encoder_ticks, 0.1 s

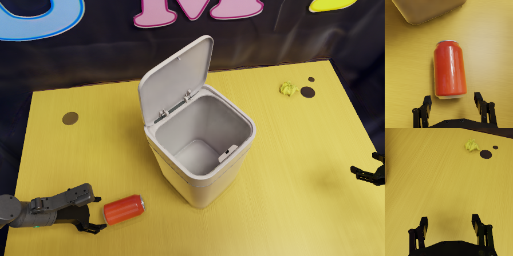R joints -27 29 45 -109 6 36 63, 363 -439 199, 74 30 -60, 37 -93 0, 72. L joints -7 65 25 -91 -18 8 -63, 359 282 78, 13 -61 -78, -98 -21 1, 72. Camera 122 51 891, 51 -7 -86, -13 -99 0
1745,2374,2562,808,2112,2460,2763,72,1974,2791,2334,1013,1840,2140,1328,72

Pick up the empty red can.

1745,2374,2562,808,2112,2460,2763,72,1952,2780,2365,1023,1848,2140,1339,72
